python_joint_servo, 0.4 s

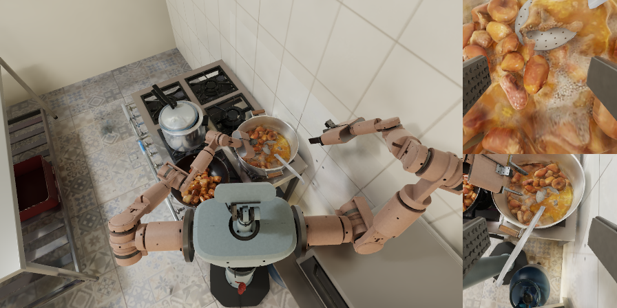R joints 74 82 61 111 47 50 -92, 417 -356 466, 42 38 -83, 55 -83 -10, 82. L joints -139 -107 -61 43 -30 -58 -130, 581 -113 133, 34 -54 -77, -94 -28 -22, 81. Camera -199 32 1391, 51 0 -86, -3 -100 -2
right.servo_j([1.285, 1.432, 1.069, 1.929, 0.813, 0.868, -1.604])
right.gripper.move(0.082)
left.servo_j([-2.421, -1.869, -1.061, 0.759, -0.530, -1.016, -2.261])
left.gripper.move(0.081)

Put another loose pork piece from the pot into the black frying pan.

left.servo_j([-2.453, -1.940, -1.135, 0.481, -0.539, -0.827, -2.127])
left.gripper.move(0.082)
